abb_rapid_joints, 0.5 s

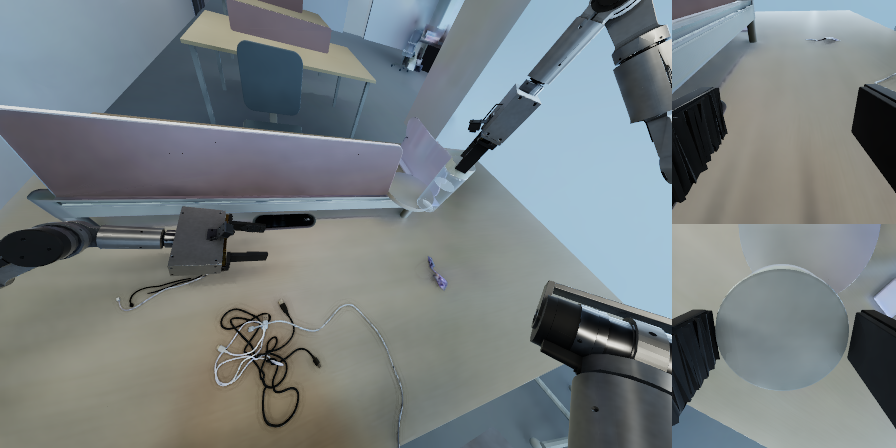R joints 99 34 -35 -52 103 119 -25, 686 -524 335, 0 0 -100, 65 -76 0, 72. L joints 9 57 -49 -94 -93 40 45, 634 11 114, 0 -96 -26, -100 0 1, 72. Base. Head -20 54. Camera 369 -13 547, 54 -33 -78, -26 -94 23
T_ROB_R: MoveAbsJ [99.3,33.9,-35.0,-52.0,103.3,118.6,-24.8], vmax, fine, tool0;
T_ROB_R: g_MoveTo 72.0;
T_ROB_L: MoveAbsJ [8.9,56.8,-49.1,-93.6,-92.9,39.9,44.8], vmax, fine, tool0;
T_ROB_L: g_MoveTo 72.0;
Set_base [0.0,0.0,0.0];
Set_head [-20.0,54.3];

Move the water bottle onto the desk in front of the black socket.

T_ROB_R: MoveAbsJ [98.7,32.2,-35.3,-54.5,103.5,117.1,-23.6], vmax, fine, tool0;
T_ROB_R: g_MoveTo 64.5;
T_ROB_L: g_MoveTo 71.3;
Set_base [-0.3,-0.1,0.0];
